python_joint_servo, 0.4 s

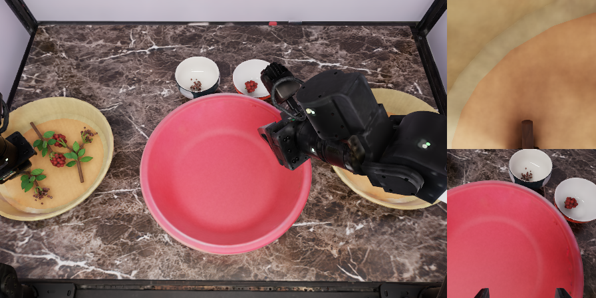R joints 57 85 74 -33 13 11, 275 -79 229, 58 44 -68, 61 -79 1, 48. L joints 10 92 50 -39 -7 -34, 278 469 18, 11 14 -98, 71 -71 -2, 6. Camera -2 2 706, 44 1 -90, 1 -100 -1
right.servo_j([1.003, 1.481, 1.295, -0.584, 0.229, 0.192])
right.gripper.move(0.048)
left.servo_j([0.179, 1.602, 0.865, -0.672, -0.116, -0.599])
left.gripper.move(0.006)

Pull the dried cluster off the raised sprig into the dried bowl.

right.gripper.move(0.047)
left.servo_j([0.180, 1.550, 0.914, -0.767, -0.115, -0.609])
left.gripper.move(0.000)
